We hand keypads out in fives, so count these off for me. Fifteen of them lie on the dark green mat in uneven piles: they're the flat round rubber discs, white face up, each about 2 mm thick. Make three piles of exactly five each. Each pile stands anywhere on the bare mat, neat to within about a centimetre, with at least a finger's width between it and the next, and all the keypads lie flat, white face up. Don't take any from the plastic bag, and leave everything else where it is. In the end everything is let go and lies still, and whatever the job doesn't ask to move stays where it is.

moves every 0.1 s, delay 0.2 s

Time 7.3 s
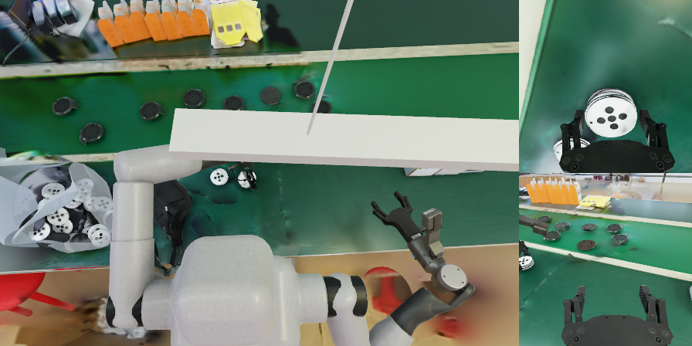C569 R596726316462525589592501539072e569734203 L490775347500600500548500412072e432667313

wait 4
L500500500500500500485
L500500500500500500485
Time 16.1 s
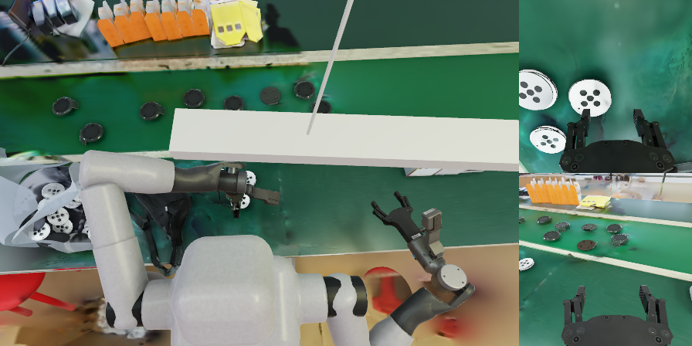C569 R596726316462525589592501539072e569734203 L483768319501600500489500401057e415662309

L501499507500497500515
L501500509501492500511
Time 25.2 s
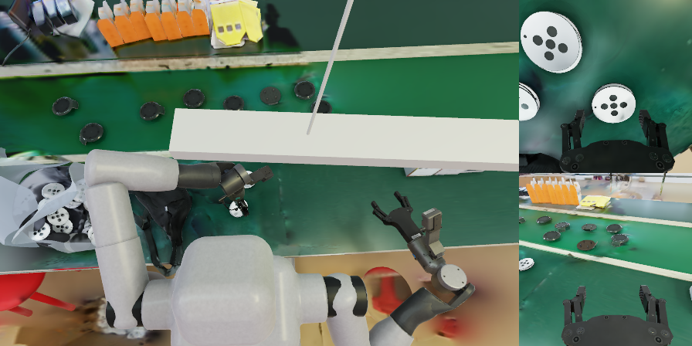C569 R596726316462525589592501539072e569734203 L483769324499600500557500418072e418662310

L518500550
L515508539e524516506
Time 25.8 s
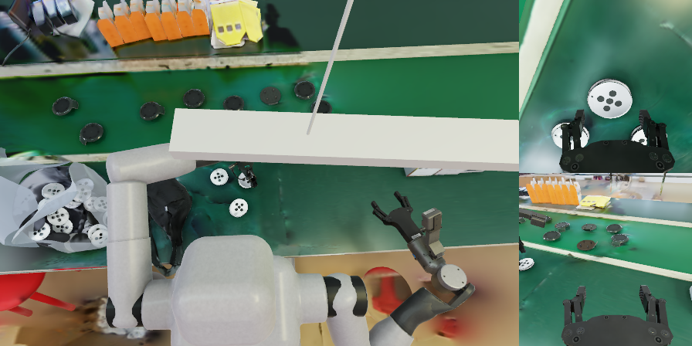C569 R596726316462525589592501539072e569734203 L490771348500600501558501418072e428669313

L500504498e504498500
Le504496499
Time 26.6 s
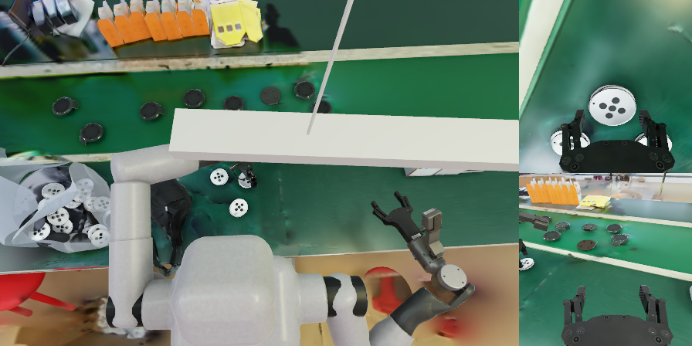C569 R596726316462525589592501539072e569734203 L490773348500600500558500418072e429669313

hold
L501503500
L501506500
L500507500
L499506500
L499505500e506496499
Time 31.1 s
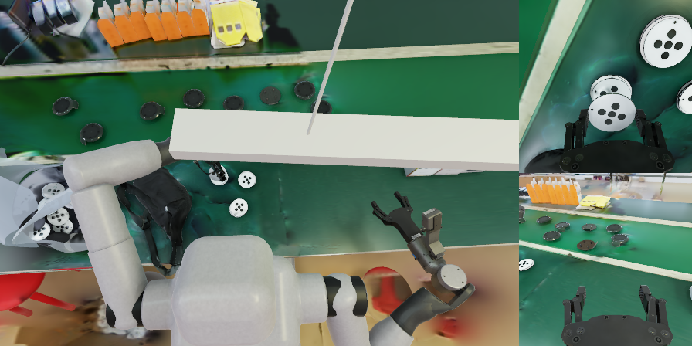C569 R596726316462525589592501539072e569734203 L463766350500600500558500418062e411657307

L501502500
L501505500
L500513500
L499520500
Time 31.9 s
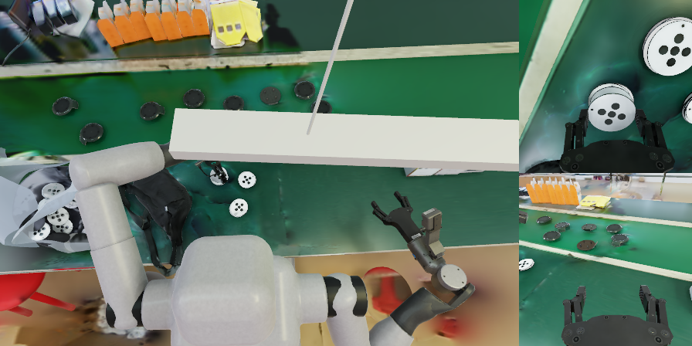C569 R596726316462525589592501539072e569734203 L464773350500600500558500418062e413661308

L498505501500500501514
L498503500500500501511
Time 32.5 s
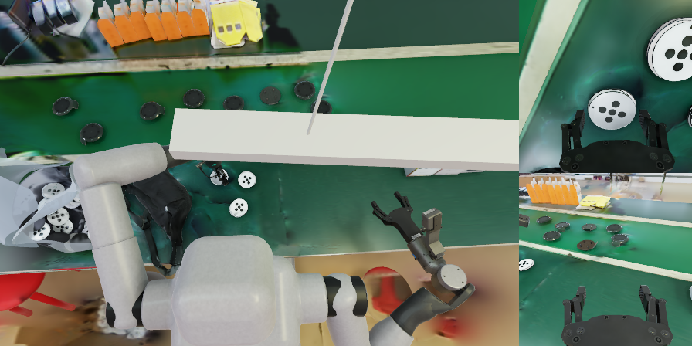C569 R596726316462525589592501539072e569734203 L464775350500600500558500418072e413663309

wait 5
L500493500
L500487500
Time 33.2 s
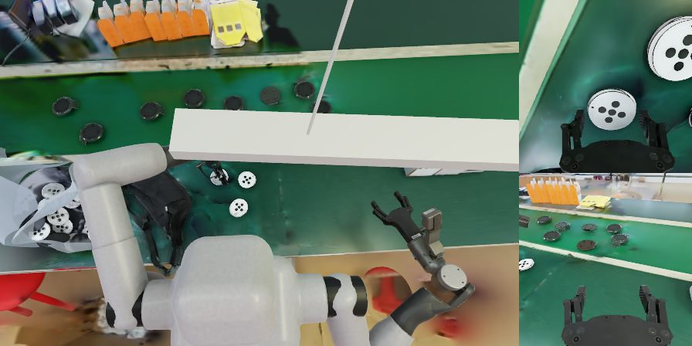C569 R596726316462525589592501539072e569734203 L463776350500600500558500418072e413663309

L500470499503500499500
L500458496506500498500
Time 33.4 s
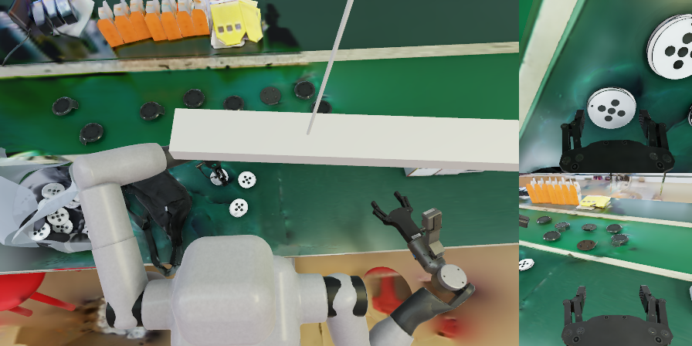C569 R596726316462525589592501539072e569734203 L463774350500600500558500418072e412661308

L497459489509500497500
L495466482511500497500
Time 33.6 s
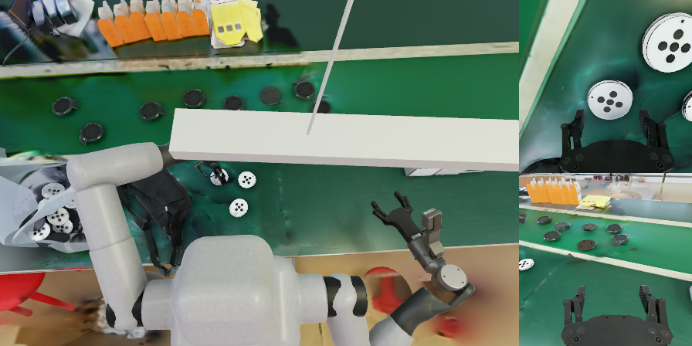C569 R596726316462525589592501539072e569734203 L463767349501600503558502419072e409657305

L495479482507501498500
L496488486503501499500e484494489
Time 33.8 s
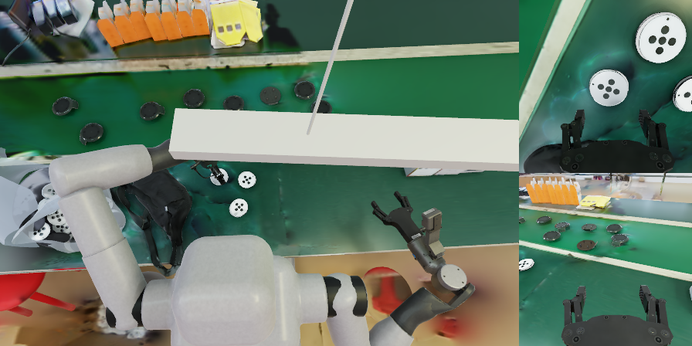C569 R596726316462525589592501539072e569734203 L462761347502600509559506419072e406653302

L497495494
L500497498
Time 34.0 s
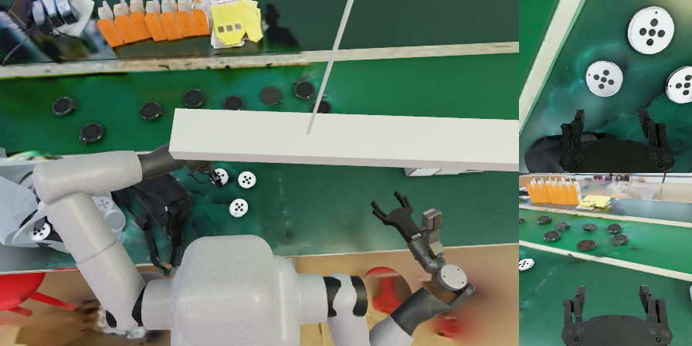C569 R596726316462525589592501539072e569734203 L461758343503599513558509419072e401650299

L501498500
L501498500
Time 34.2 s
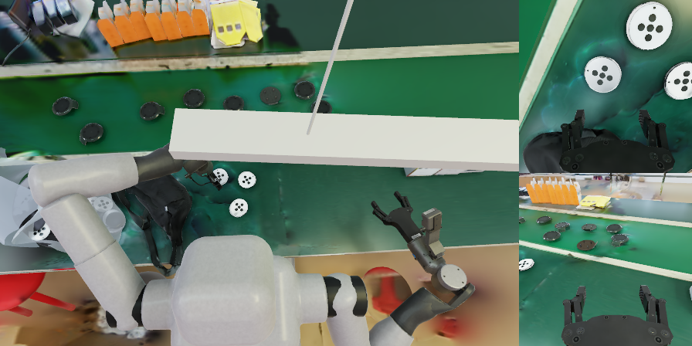C569 R596726316462525589592501539072e569734203 L461757342503599513558509419072e400650298

L501498501
hold
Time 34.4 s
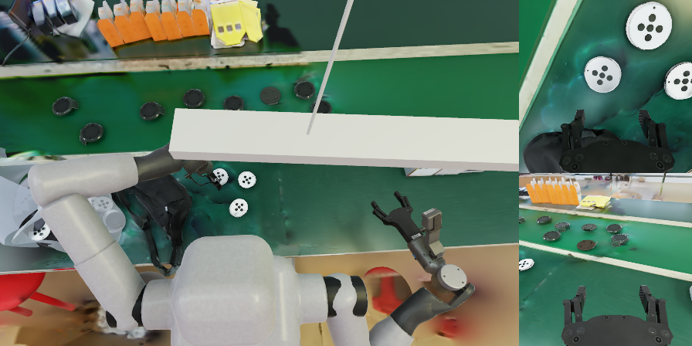C569 R596726316462525589592501539072e569734203 L461757342503599513558509419072e400650298

hold
hold
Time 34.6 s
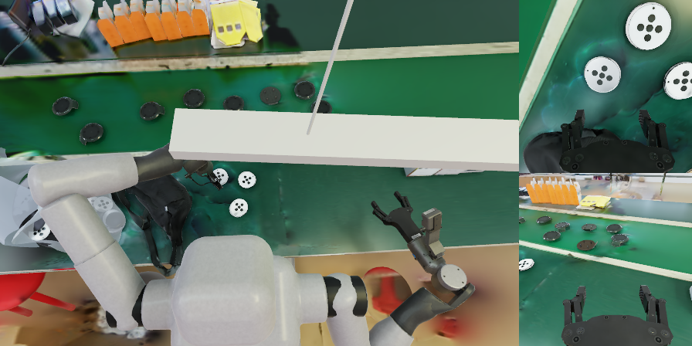C569 R596726316462525589592501539072e569734203 L461757342503599514558509419072e400650298

hold
hold
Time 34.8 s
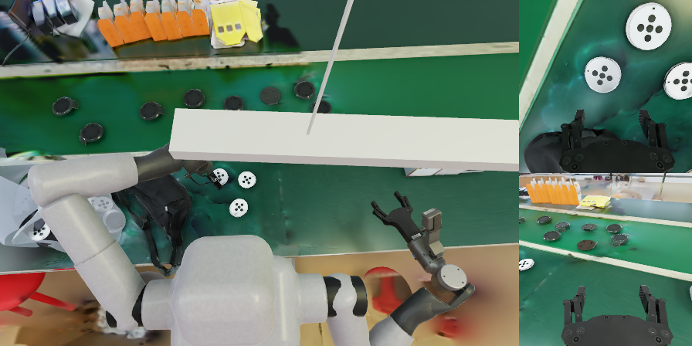C569 R596726316462525589592501539072e569734203 L461757342503599514558509419072e400650298

hold
hold
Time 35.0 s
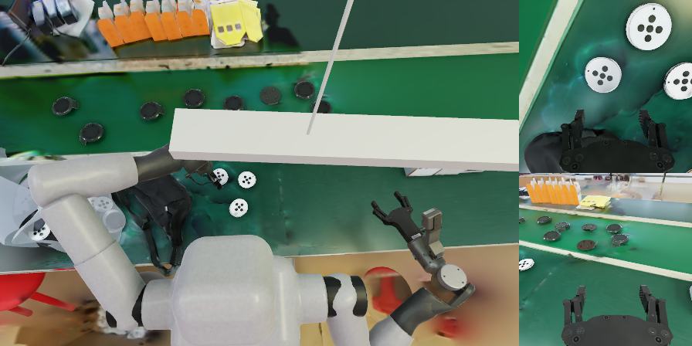C569 R596726316462525589592501539072e569734203 L461757342504599514558509419072e400650298

hold
hold
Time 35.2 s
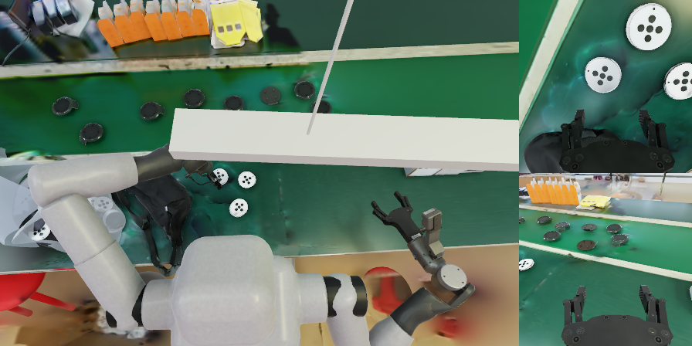C569 R596726316462525589592501539072e569734203 L461757342504599514558509419072e400650298

hold
hold
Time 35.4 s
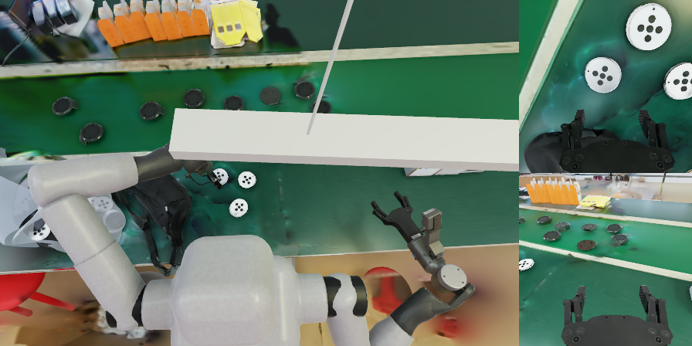C569 R596726316462525589592501539072e569734203 L461757342504599514558509419072e400650298

done
